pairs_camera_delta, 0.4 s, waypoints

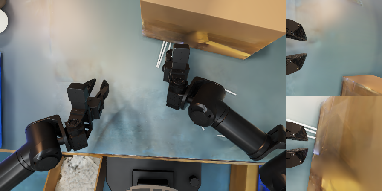R 124 -169 839, 10 -65 75, 99 9 -6, 15. L -162 -51 806, 11 -65 75, 99 10 -6, 29. Camera 871, -5 -5 -100

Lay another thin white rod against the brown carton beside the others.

R: position x=+36 y=+31 z=-12 rotation rx=-0.7 ry=-0.3 rz=-10.1 grip=+10 | L: position x=+0 y=+0 z=+0 rotation rx=+0.0 ry=+0.0 rz=+0.1 grip=+1
